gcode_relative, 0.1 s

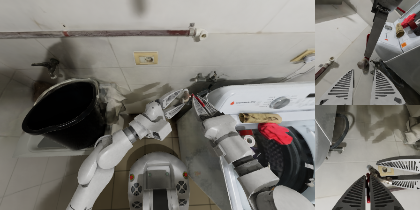R 708 -145 158, 90 23 -38, -21 97 8, 10. L 729 -87 137, 61 -77 -17, -58 -29 -76, 56. Camera 532 23 560, 36 -2 -93, -3 -100 1

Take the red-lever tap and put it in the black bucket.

T1 G91 G1 X0.0 Y0.0 Z0.0 A0.0 B0.0 C0.0 S0.0
T2 G91 G1 X1.9 Y-2.7 Z-0.1 A0.0 B0.0 C0.0 S57.8
